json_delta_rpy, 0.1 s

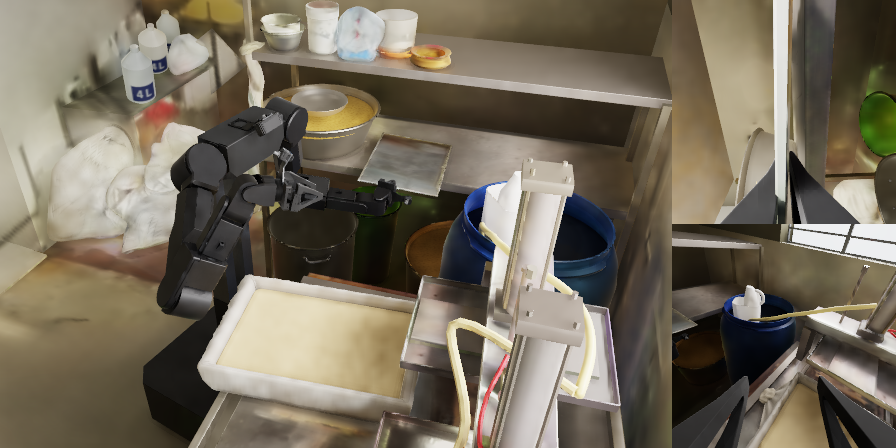R 479 -169 460, 65 73 -21, 76 -63 14, 59. L 320 601 52, -15 99 2, -7 1 -100, 5. Base. Camera 1208 -1235 1246, -44 70 -56, 85 53 0

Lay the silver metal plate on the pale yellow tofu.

{"left": {"position": {"x": 1.7, "y": -4.2, "z": 13.8}, "rotation": {"roll": -0.7, "pitch": 0.6, "yaw": -1.7}, "grip": 0.00}}
